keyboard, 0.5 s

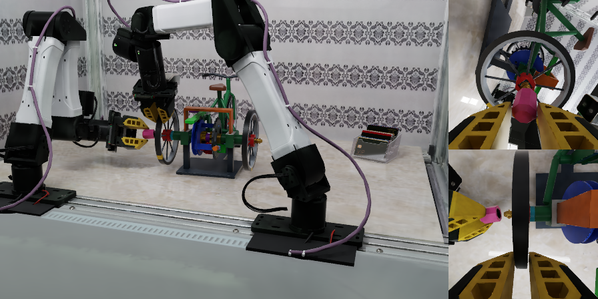R -153 252 1195, 8 93 35, 97 1 -23, 12. L -202 307 1255, 99 4 -13, 9 -92 37, 24. Camera 398, 0 27 96, 100 -1 0

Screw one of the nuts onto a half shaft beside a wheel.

R> x12 L> d5 f1 s2 e1 x3
